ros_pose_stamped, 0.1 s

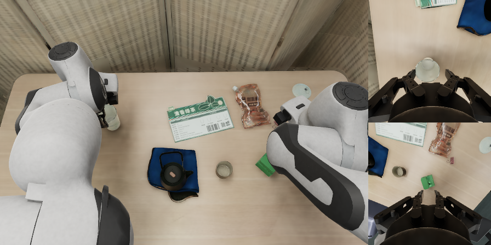R 428 -332 175, 0 0 -100, 41 -91 0, 32. L 624 238 104, -2 -1 -100, -100 -7 2, 85. Camera 213 -20 903, 41 -2 -91, -6 -100 -1
right_pose: {position: {x: 0.4279, y: -0.3323, z: 0.1747}, orientation: {x: 0.978, y: 0.208, z: 0.000, w: 0.000}}
right_gripper: {position: 0.0318}
left_pose: {position: {x: 0.6240, y: 0.2383, z: 0.1040}, orientation: {x: 0.732, y: -0.681, z: -0.002, w: 0.009}}
left_gripper: {position: 0.0849}

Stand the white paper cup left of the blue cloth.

right_pose: {position: {x: 0.4277, y: -0.3322, z: 0.1748}, orientation: {x: 0.978, y: 0.208, z: 0.000, w: 0.000}}
right_gripper: {position: 0.0316}
left_pose: {position: {x: 0.6327, y: 0.2402, z: 0.0887}, orientation: {x: 0.726, y: -0.688, z: 0.001, w: 0.000}}
left_gripper: {position: 0.0846}
